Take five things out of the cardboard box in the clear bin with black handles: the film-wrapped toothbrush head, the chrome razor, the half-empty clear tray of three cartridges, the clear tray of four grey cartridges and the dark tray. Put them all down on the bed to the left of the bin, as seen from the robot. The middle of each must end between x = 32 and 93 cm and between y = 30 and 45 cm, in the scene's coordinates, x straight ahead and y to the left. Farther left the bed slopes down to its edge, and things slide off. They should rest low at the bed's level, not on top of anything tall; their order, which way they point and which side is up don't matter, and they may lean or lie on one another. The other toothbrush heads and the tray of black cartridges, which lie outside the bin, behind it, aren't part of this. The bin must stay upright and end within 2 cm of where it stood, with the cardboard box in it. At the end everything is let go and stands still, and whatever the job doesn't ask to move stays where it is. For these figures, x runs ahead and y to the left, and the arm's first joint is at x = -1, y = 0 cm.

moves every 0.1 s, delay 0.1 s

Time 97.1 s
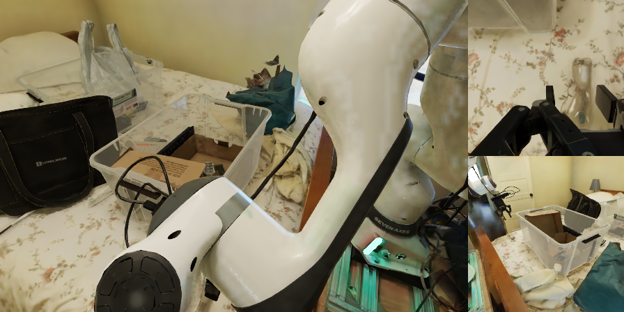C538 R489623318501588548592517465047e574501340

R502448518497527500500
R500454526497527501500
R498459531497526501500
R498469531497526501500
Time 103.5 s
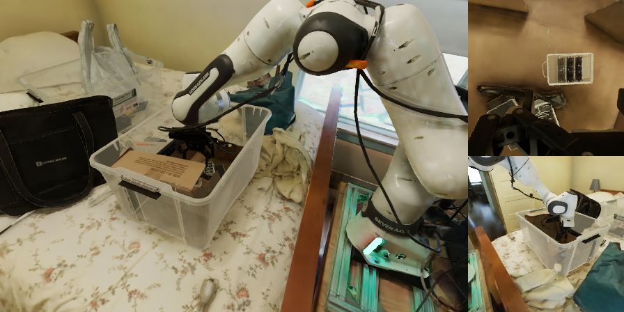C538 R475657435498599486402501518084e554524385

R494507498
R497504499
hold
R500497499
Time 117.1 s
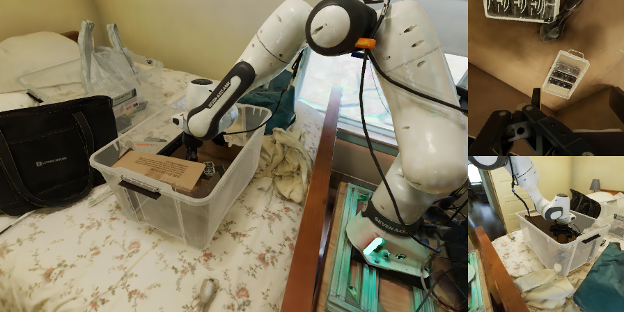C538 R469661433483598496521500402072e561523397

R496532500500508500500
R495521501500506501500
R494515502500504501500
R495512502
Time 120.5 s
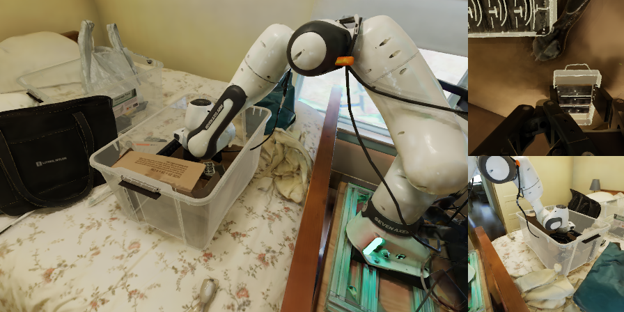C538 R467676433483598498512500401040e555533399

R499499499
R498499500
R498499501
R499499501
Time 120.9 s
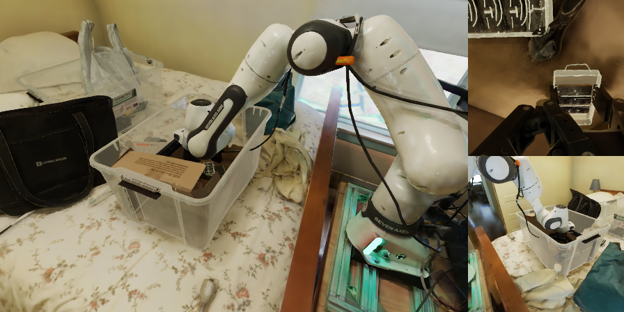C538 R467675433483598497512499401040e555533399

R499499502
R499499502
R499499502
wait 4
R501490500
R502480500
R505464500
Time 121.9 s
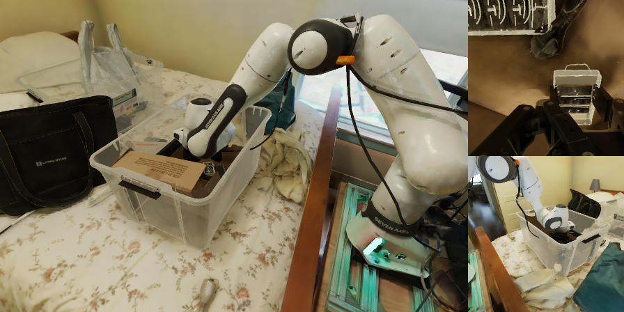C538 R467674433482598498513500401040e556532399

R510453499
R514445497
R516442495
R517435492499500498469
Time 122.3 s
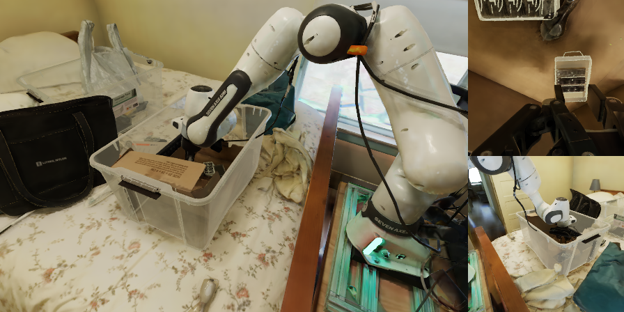C538 R467659435481598498512501401020e561523396

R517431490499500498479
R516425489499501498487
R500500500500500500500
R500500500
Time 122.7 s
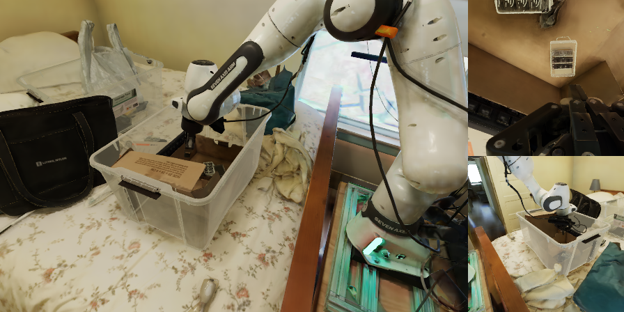C538 R468642434480598499512501401000e567514393

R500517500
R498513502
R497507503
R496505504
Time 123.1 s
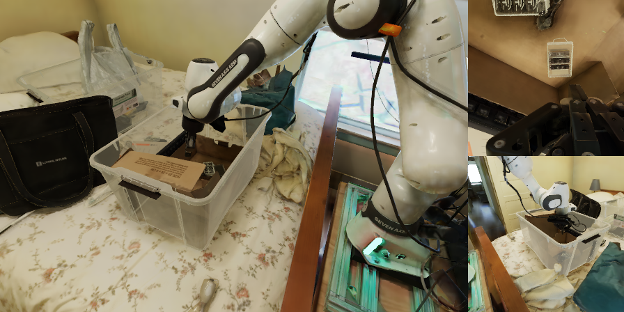C538 R469643433481598498513500401000e568513392

R496505504
R495518503501498498540
R495530503501496496540
R494542503502494493540
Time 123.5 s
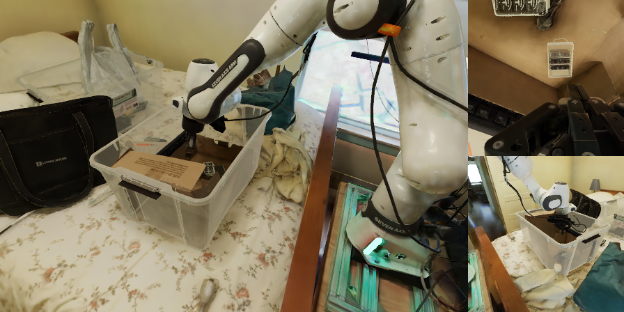C538 R469645433482598497513500401013e566515393

R492548504502493491540
R492538504503494492535
R492535504502495493524
R494529505502496494514
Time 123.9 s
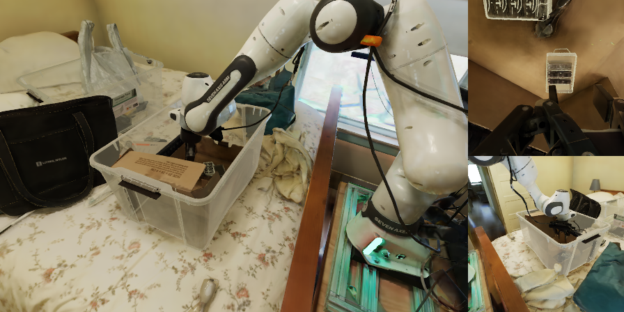C538 R468655433486599497518499402046e562520395

R496526506502496494505
R497523506502496494500
R497520506503497495500
R497518505503498496500
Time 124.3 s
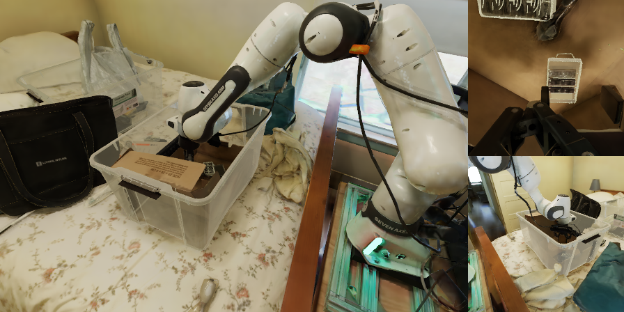C538 R467662433489599496521499402056e558526396

R497516504502498496500
R497514504502499497500
R497514505502499497500
R498513505503499497500
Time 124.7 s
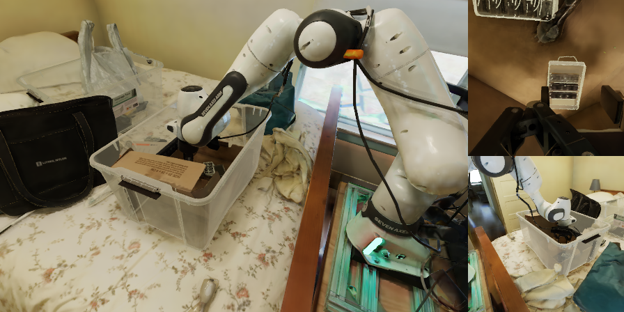C538 R467666433490599496522498402056e557529397

R498512505503499497500
R498509505503499497500
R497507504503499498500
R497505504503499498500
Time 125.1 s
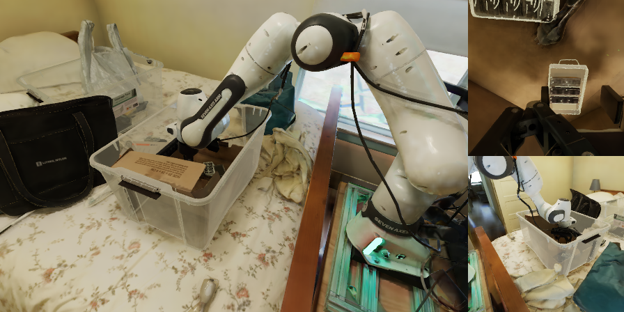C538 R467668433491599496522498402056e556530397

R498504505503499498500
R498504505503499498500
R498504505503499498500
R499504503502500498500
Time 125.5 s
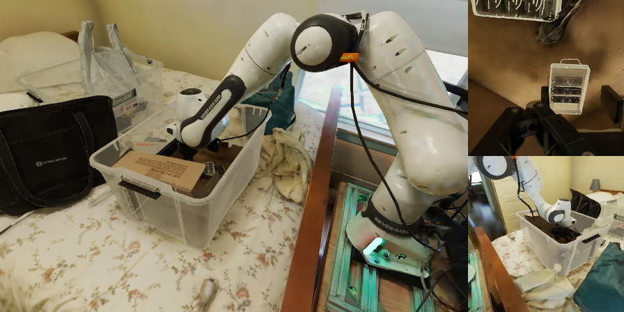C538 R467668433491600497523499403056e556530397

R499504501
R500502500
hold
hold
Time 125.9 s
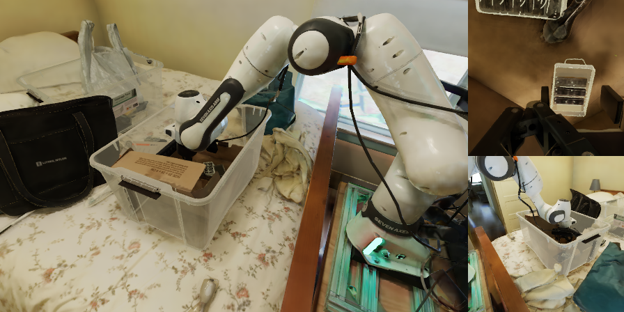C538 R466670434492600499523500403056e554532397

R501498500
hold
hold
hold
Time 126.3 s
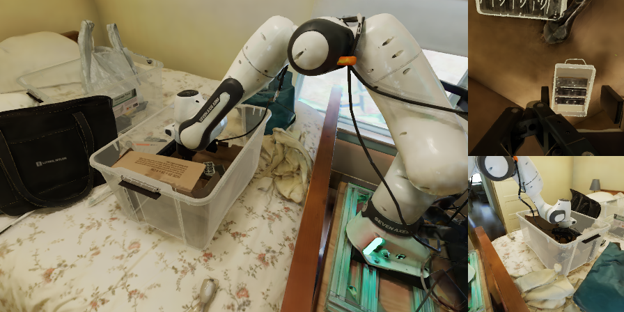C538 R466669434493600498522500402056e554532397

hold
R501502499
R501505499
R501506499
R500509498
R499511499
R498510499
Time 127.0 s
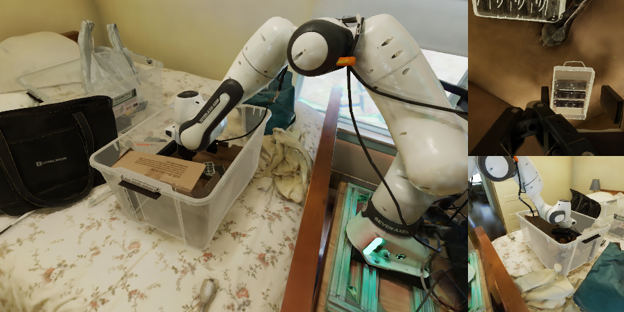C538 R467671434493600498522500402056e554532397

R497510500
R496510501
R495509501
R495509501
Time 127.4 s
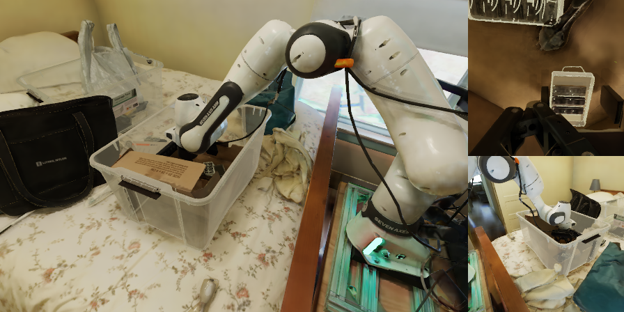C538 R467673433494600497522499402056e554534397

R495508501
R495507501
R494506502
R494506502
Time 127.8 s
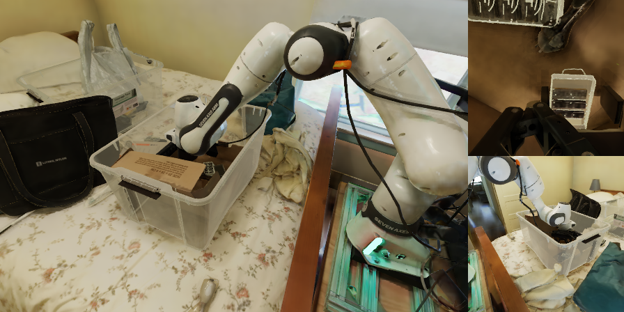C538 R467675433494600497522498403056e553535397

R494506502
R495506502
R495506501
R495506502
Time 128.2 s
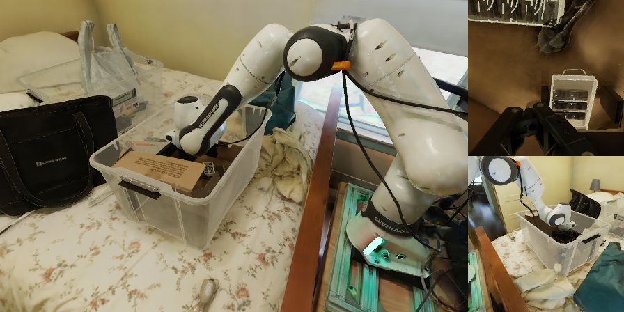C538 R467675433494600497522498403056e553536398

R494507502
R494507502
R494507502
R494507502
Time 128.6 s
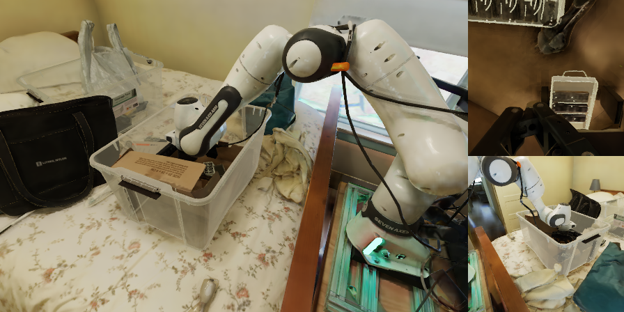C538 R467676433495600497522498403056e553536398

R494506502502500502500
R500500500500500500500
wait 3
R500500500500500500460
R500499500500500500460
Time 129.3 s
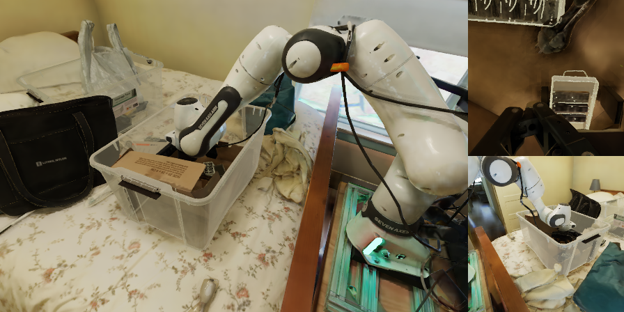C538 R467676433495600497522498403054e552536398

R500500500500500500460
R502500500500500500460
R502500500500500500460
R502500500500500500460
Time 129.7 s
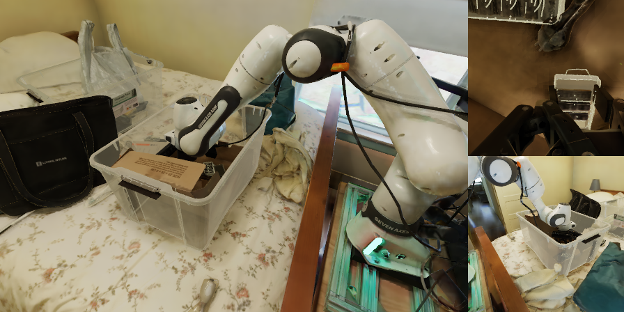C538 R467676433495600497522498403042e553536398

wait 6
R502490500
R502479500
R503463500
R504448499
R506437497
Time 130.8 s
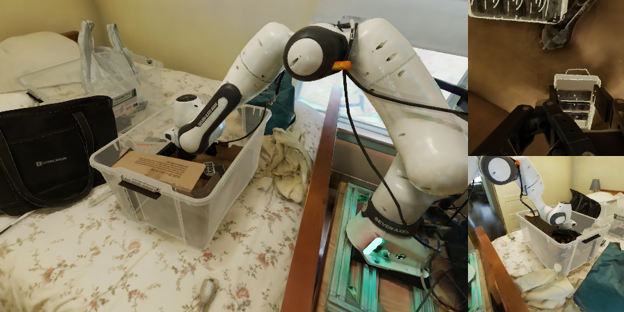C538 R466672434495600498522499403041e554534397

R507433495
R510427492
R511423489
R513418487
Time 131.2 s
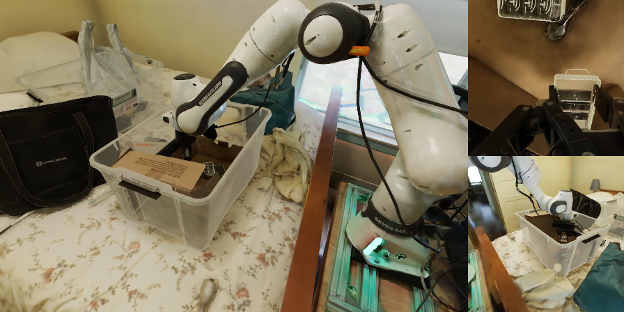C538 R467652435495600499523500403041e560522393

R514415485
R513414479
R512415474499500501490
R510421463
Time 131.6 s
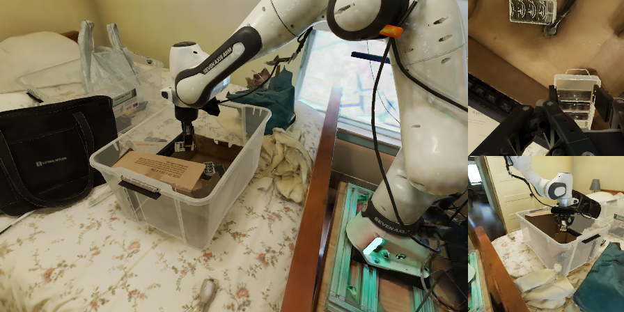C538 R469628434496600500523501403041e569510387

R508426453500500500490
R505441447
R502453444
R500467445500500501490
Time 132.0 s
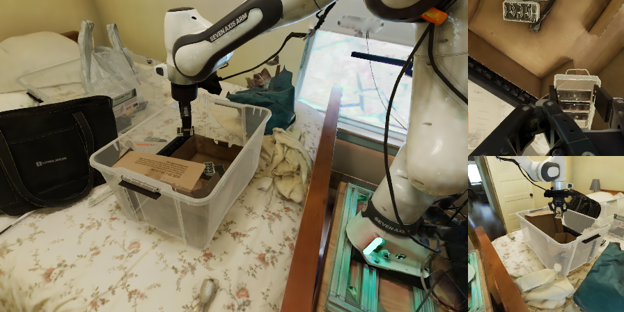C538 R470608422497600501523502403041e576501380

R500476447
R499482448500501500490
R498484448501501500490
R497486448
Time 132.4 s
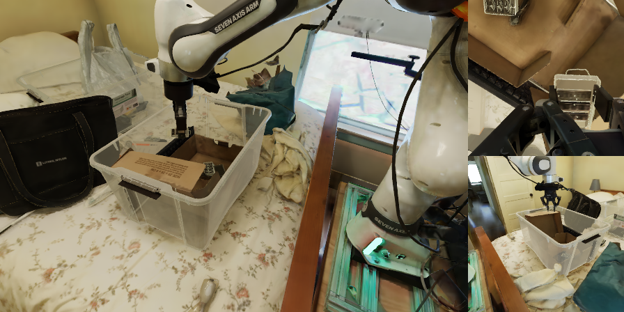C538 R469603409497600502522503403041e579498374

R496488449502500500490
R497491450
R496492451
R496494452502499500490
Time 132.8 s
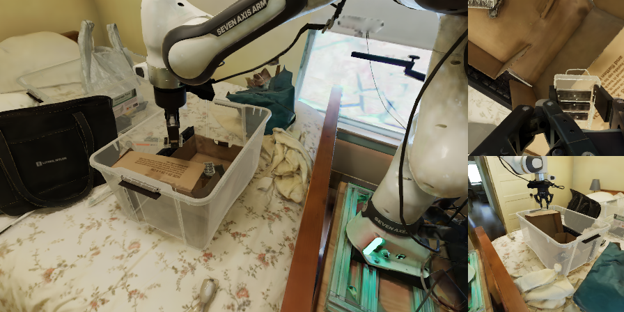C538 R468601394497600503522503402041e580496369

R496494452
R496494452502499500490
R495494451502499500490
R495494451503499500490
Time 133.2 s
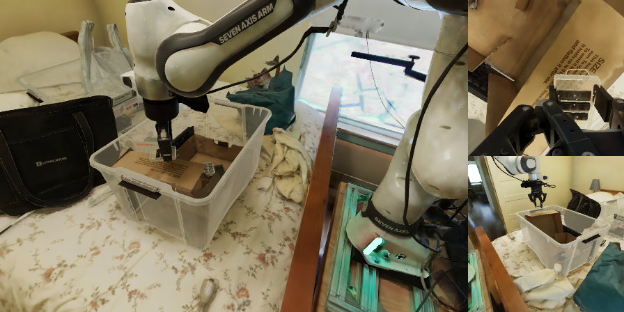C538 R465601378498600504522505403041e580496366

R495493452
R494494452
R493494452502500500490
R491495452
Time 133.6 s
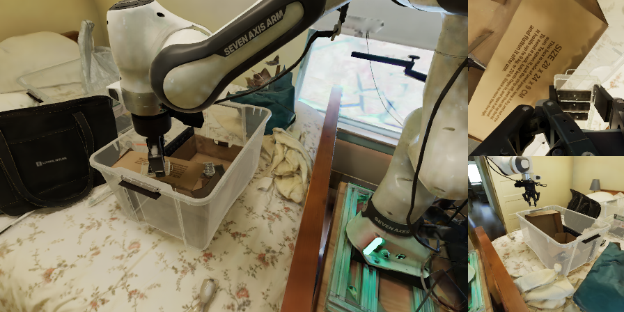C538 R465601364498600506522506403041e579496362

R489496452502500499490
R487500452
R485504452502499499490
R484510452
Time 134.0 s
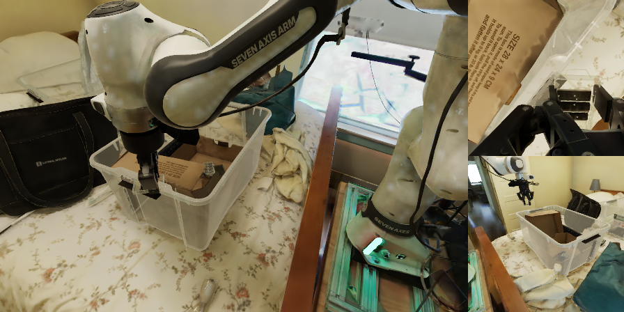C538 R464601352499600508522508403041e578497359

R484514452502499499490
R484519454
R484522456501500499490
R484527460
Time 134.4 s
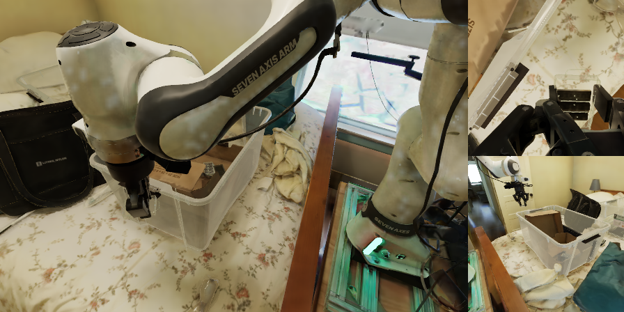C538 R463606339499599511523511403041e573499356

R484531463501500500490
R484536468
R483540471500499501490
R483544476500499501490
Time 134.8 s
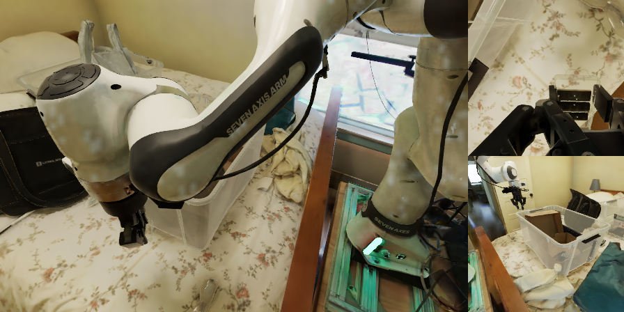C538 R462617329501599513523513403041e566504354

R484546481
R484547486
R485547489
R486547491
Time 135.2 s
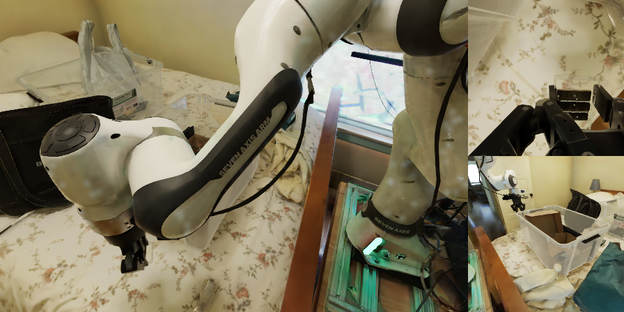C538 R462630326502599514523513404041e560509353

R486546491
R487547491
R487547491
R487547491
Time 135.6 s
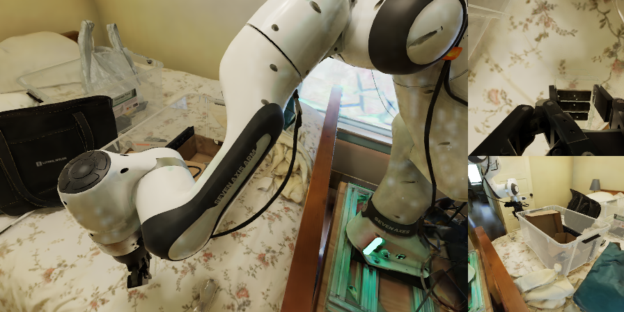C538 R461646326503599514523513404041e554516352

R487546491
R486534492
R486530492
R486526492
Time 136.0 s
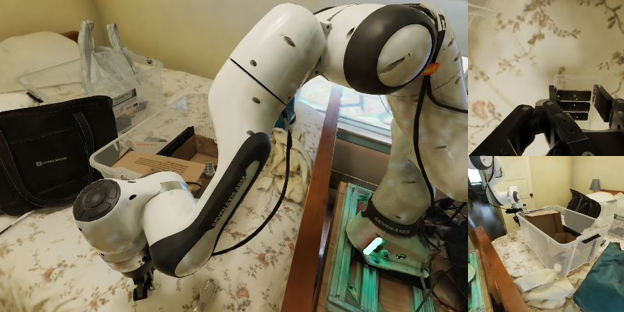C538 R462657326503599514523513404041e549522351

R487524492
R488521491
R488519491
R488516492
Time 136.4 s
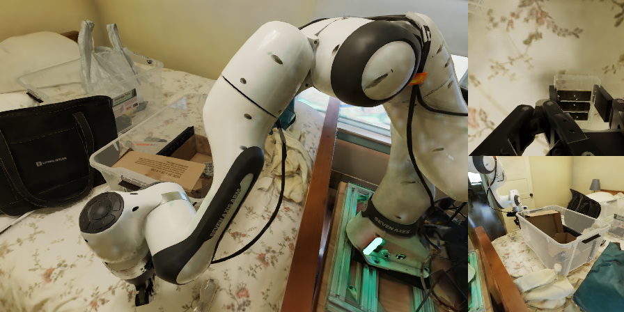C538 R461663326503599514523513404041e547526351

R488514492
R488512492
R488511492
R488511492
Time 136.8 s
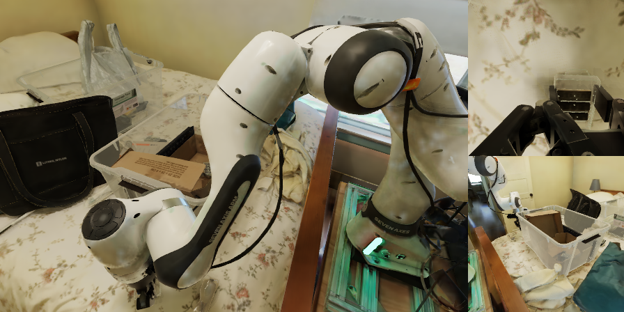C538 R461667326503599514523513404041e545528350

R489511492
R489508492
R489506492
R489503493500500503520
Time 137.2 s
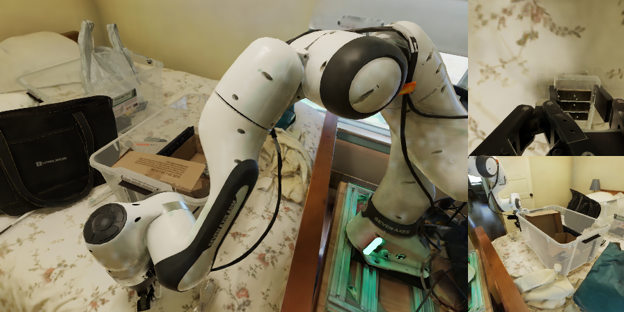C538 R461669325503599514523513404041e544530350

R489502493500500503520
R489502493500500502520
R490502492499499502513
R492503494
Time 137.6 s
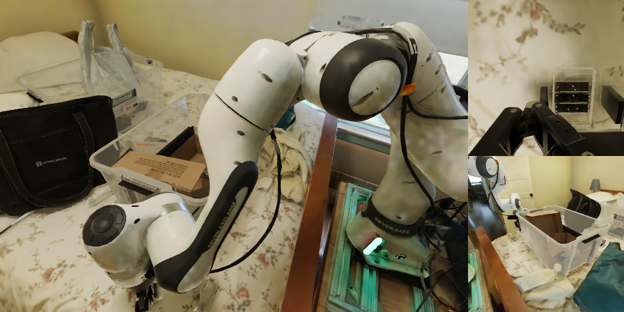C538 R460669325502599514523513404059e544530350

R494503496
R497502498
hold
hold
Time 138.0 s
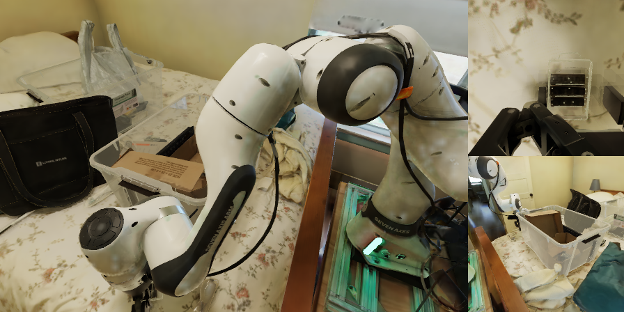C538 R458670324501599514523513404061e544532349

hold
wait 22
R501483501
R501466501
R502444501
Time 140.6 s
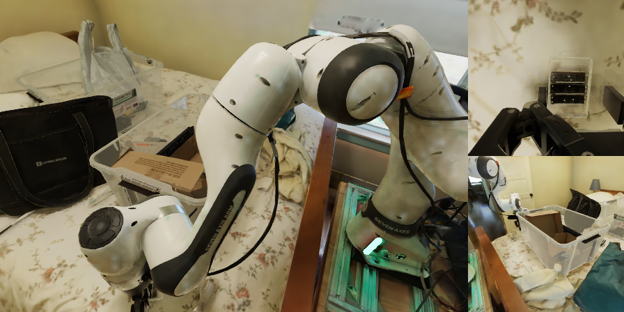C538 R457669323500599514524513404061e544530349

R505427501
R508417501
R510414501499502497500
R511416502499504497500
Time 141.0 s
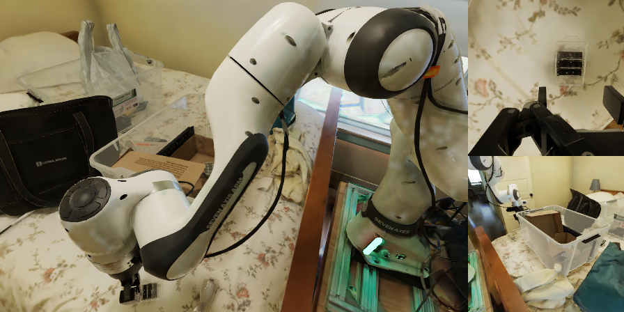C538 R455645323498599515524515404061e552519350

R511418502499507498500
R513422509499512499500
R514425516498516499500
R516435529498518500500
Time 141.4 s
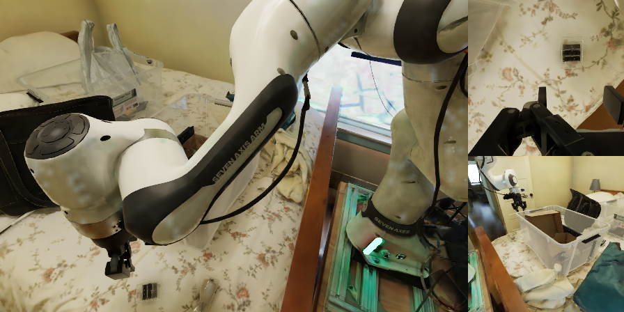C538 R456623325498599516518516403061e561509351

R516443539498518500500
R517459543498518500500
R517471543498518500500
R517481541498520501500
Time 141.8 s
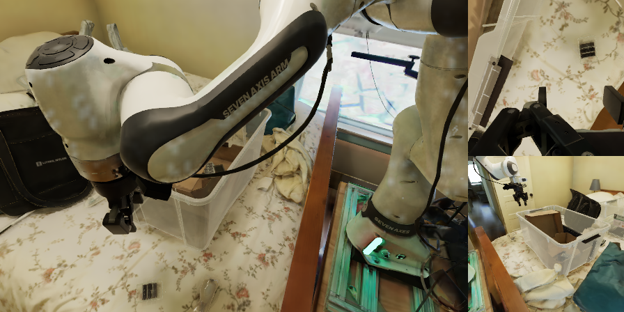C538 R459605337498599516503516401061e570501354

R516487540498523501500
R516490540498523501500
R515492540498522502500
R514494540498520502500
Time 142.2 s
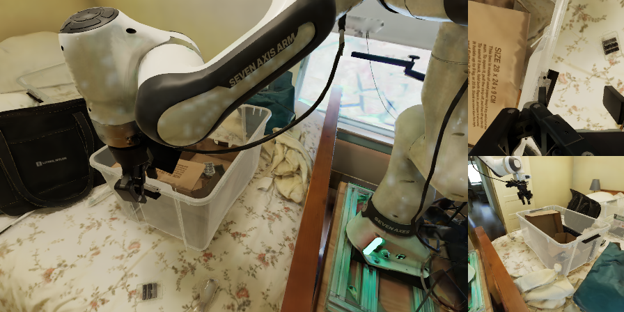C538 R463601353499598517482517403061e576497357

R513496540498518502500
R511498540497516503500
R510499540497515503500
R509500540497514503500
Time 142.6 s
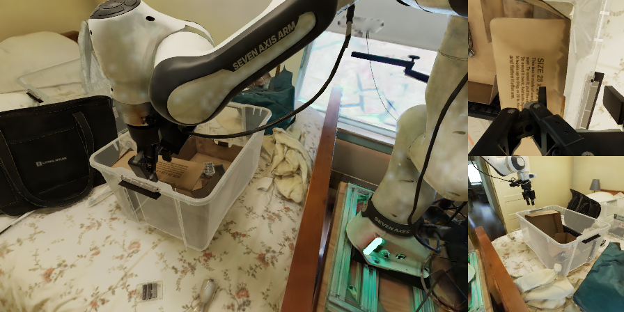C538 R466600366500598518469517407061e580496359

R509500540497514503500
R508500539497514504505
R507500539497514504505
R507500539498514504500
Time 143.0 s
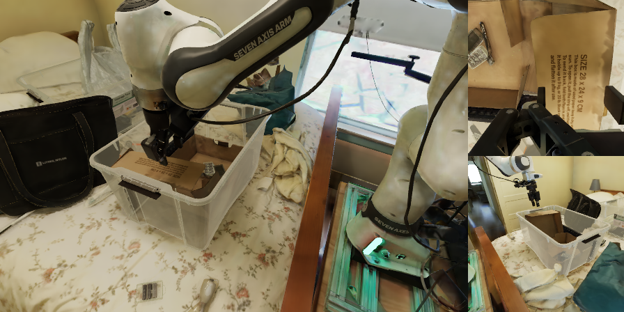C538 R470600380500598518458517411064e582495361

R507500539498514504500
R506500539498514504500
R506500540498514504500
R506499540498514503500
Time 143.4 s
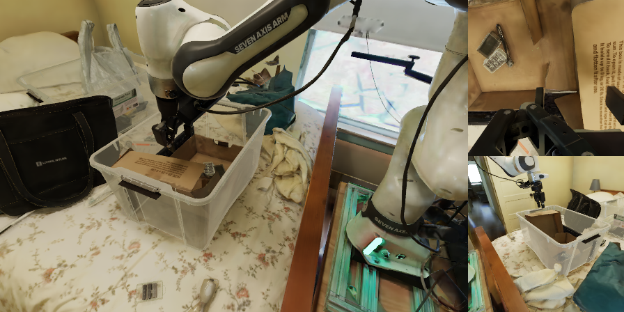C538 R473600394500598519448516416066e584494364

R505499541497514504500
R505500540497515504500
R504501541498515504500
R504503541498516504500
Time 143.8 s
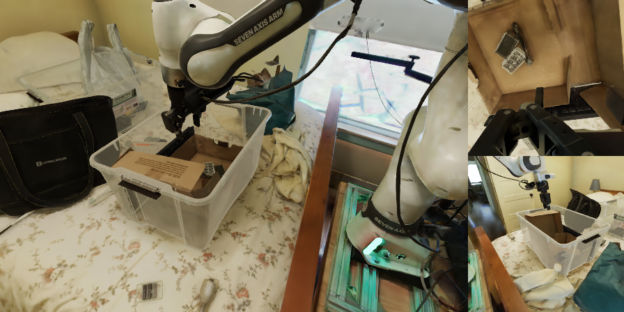C538 R477599409501598519438515423066e585494366

R502506541498517504500
R501510541498519505500
R500514541498521505500
R499520541498521505500
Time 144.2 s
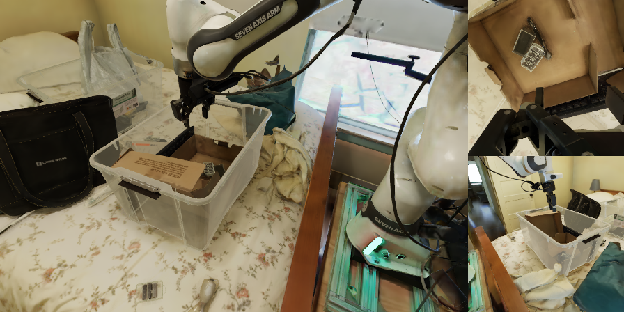C538 R481600422501598519426513434066e585494369

R498524540498521505500
R496529539498518504500
R495532538499515504500
R494535536499513503500
